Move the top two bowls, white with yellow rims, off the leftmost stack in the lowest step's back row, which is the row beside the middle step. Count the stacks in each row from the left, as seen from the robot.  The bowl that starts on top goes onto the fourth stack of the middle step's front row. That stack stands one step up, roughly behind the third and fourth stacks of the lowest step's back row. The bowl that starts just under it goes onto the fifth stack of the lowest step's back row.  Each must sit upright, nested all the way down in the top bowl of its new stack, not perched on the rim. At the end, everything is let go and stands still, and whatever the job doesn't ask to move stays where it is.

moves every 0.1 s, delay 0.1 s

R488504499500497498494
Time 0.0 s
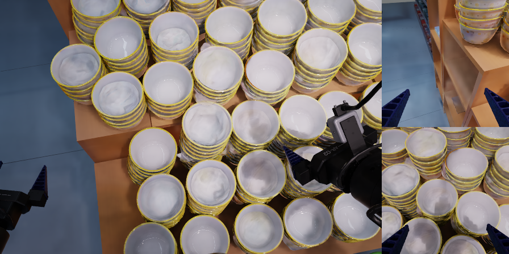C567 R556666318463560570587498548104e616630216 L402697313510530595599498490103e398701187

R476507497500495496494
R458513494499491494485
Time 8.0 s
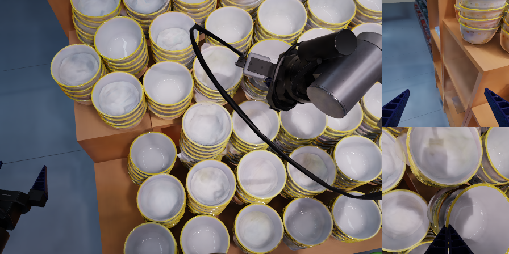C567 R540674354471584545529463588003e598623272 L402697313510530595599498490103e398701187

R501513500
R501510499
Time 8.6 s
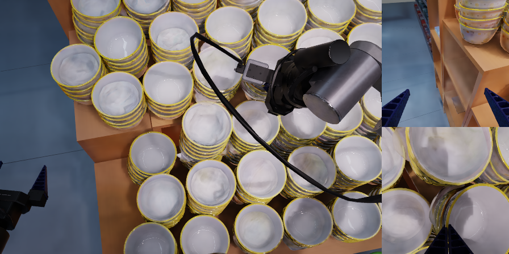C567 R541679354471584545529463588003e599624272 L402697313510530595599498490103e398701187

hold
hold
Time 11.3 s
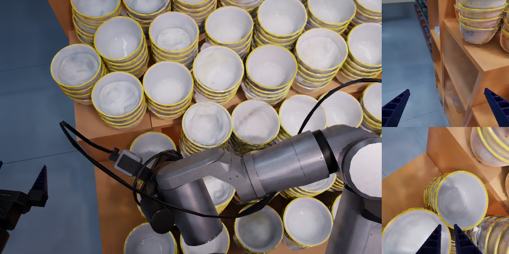C567 R476701310465584542546477586019e558619290 L402697313510530595599498490103e398701187

R490508498
R497504498
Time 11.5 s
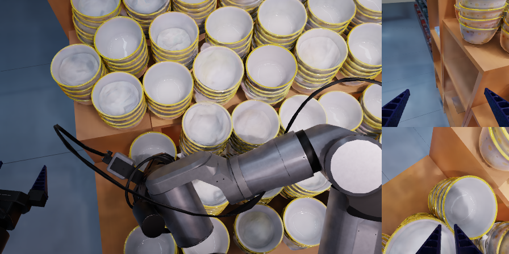C567 R472704309465584542547477585019e554620291 L402697313510530595599498490103e398701187

hold
hold
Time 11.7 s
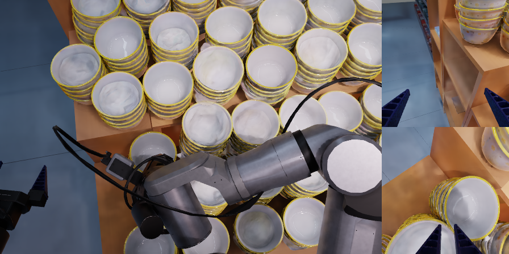C567 R472704309465584542547477585019e553621291 L402697313510530595599498490103e398701187

R497508503
R494515506
R493520507
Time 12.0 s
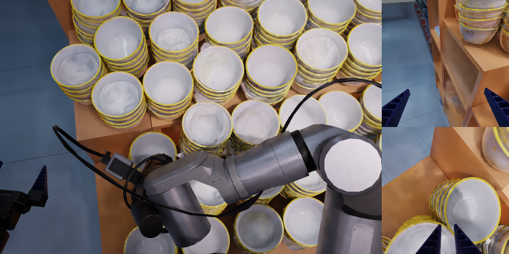C567 R471706310465584542547477585019e553622292 L402697313510530595599498490103e398701187

R492520507499500501500
R493517507
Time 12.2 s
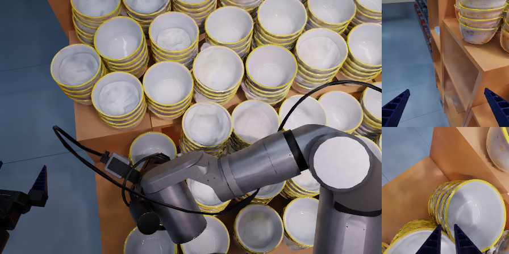C567 R469710312464584542547477585019e551624293 L402697313510530595599498490103e398701187

R495514506
R497509503
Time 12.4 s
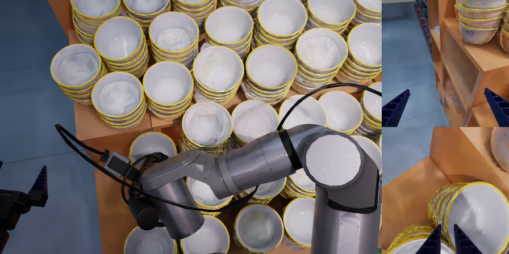C567 R468713313464584541547478585019e550627294 L402697313510530595599498490103e398701187

R498505501
R499502501500500500480
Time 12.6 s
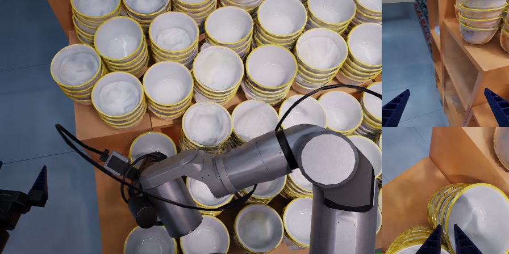C567 R468715314464584541547478585019e549628294 L402697313510530595599498490103e398701187

R499501500500500500480
R500501500500500500492
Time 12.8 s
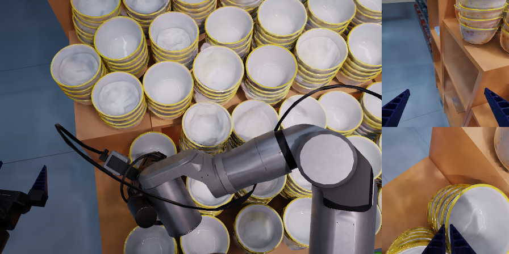C567 R467715314464584541547478585005e549628294 L402697313510530595599498490103e398701187

hold
hold
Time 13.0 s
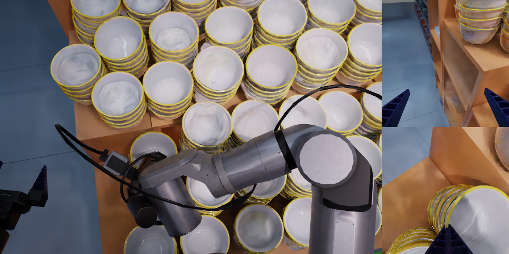C567 R467715314464584541547478585003e549628294 L402697313510530595599498490103e398701187

hold
R501488499
R501477498
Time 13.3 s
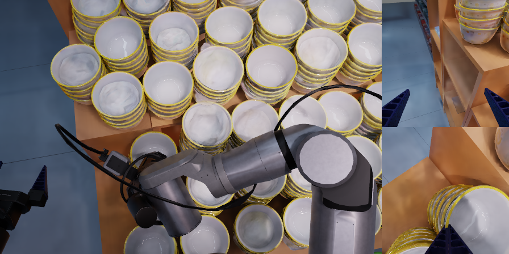C567 R468715314464584541547478585003e549627294 L402697313510530595599498490103e398701187

R500464498
R501459497
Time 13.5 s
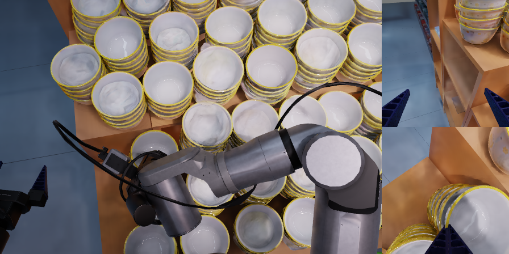C567 R468710313465584541547479585003e550625293 L402697313510530595599498490103e398701187

R501462496
R502469495
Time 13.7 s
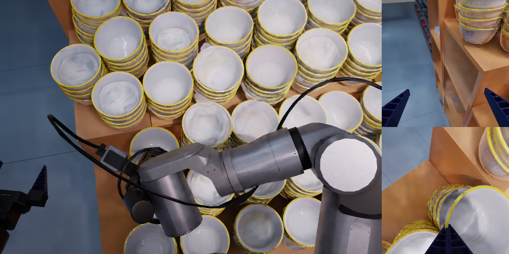C567 R469702312465584541548479585003e552621291 L402697313510530595599498490103e398701187

R501483496
R499492499
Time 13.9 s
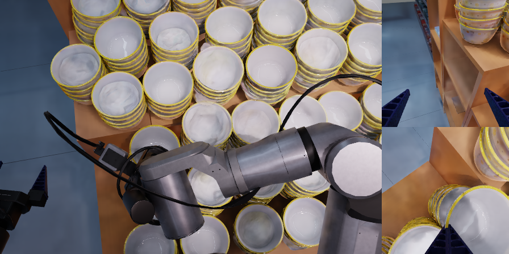C567 R470697311465584541548478585003e553619290 L402697313510530595599498490103e398701187

R499498500
R499498500
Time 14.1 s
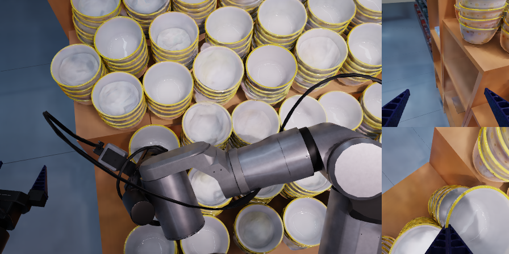C567 R470696311464584541547478585003e554618290 L402697313510530595599498490103e398701187

R499498500
R499498500
R499498500
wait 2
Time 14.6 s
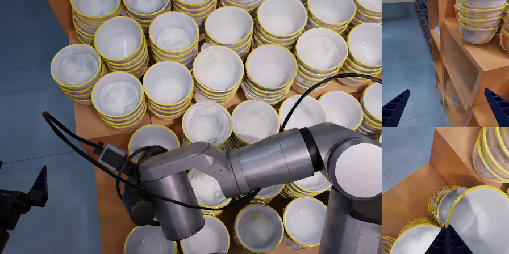C567 R469696311464584541547478585003e554618290 L402697313510530595599498490103e398701187

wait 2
R502489500
R504478500
R506459500
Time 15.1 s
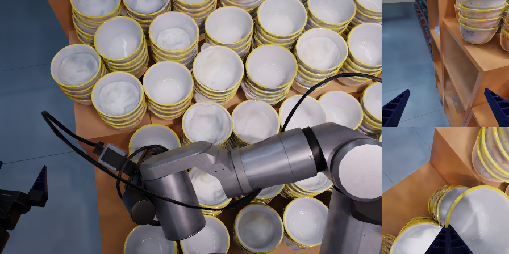C567 R470693311464584541547478586003e555617289 L402697313510530595599498490103e398701187

R509448500
R521446503
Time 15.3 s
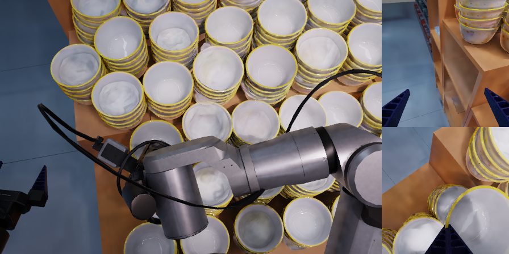C567 R472685310465584541547478586003e558614287 L402697313510530595599498490103e398701187

R533451505500501500498
R548472508e545491481
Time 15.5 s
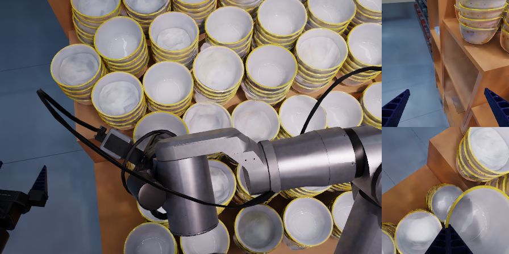C567 R477674311465584541547478586003e564610283 L402697313510530595599498490103e398701187

R556489510500501499498e552498479
R565503511500502497498
